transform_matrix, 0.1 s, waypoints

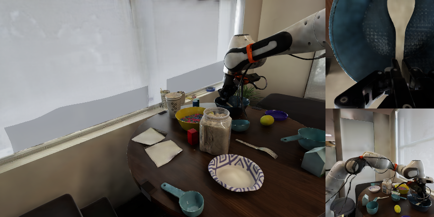R 718 -242 48, 19 -6 -98, 28 96 -1, 10. Camera 299 608 420, 68 -62 -39, -69 -71 -9
matrix: -0.942 0.277 0.190 0.718 0.270 0.961 -0.063 -0.242 -0.200 -0.008 -0.980 0.048; gripper: 0.010

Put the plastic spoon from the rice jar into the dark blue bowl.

matrix: -0.943 0.266 0.198 0.716 0.259 0.964 -0.063 -0.239 -0.207 -0.008 -0.978 0.053; gripper: 0.000
